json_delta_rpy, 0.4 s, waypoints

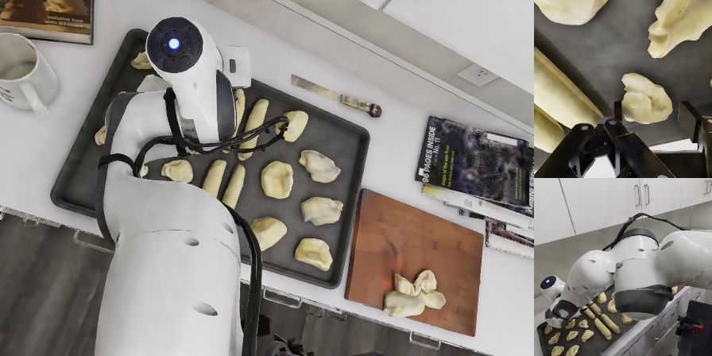R 800 63 23, 31 -31 -90, 71 71 0, 57. Camera 449 200 724, 19 -32 -93, -7 -95 32

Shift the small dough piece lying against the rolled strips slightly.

{"arm": {"position": {"x": -29.3, "y": 4.1, "z": 48.7}, "rotation": {"roll": 0.3, "pitch": 0.9, "yaw": 1.8}, "grip": 0.64}}
